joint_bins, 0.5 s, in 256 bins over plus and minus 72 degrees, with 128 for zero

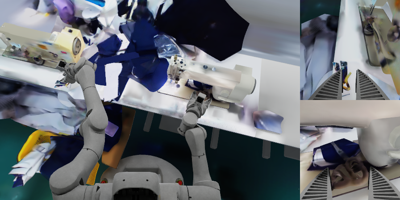R joints -56 -12 -2 -123 43 -49 -57, 585 -351 43, 74 -40 -55, -48 -88 0, 89. L joints -8 -17 -50 -50 3 25 60, 700 473 47, 25 60 -76, 96 -27 10, 32. Camera -47 -30 1289, 44 -1 -90, 0 -100 1

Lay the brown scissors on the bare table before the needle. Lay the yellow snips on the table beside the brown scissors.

117 139 117 118 108 132 128 180 128 128 128 128 128 129 128 153
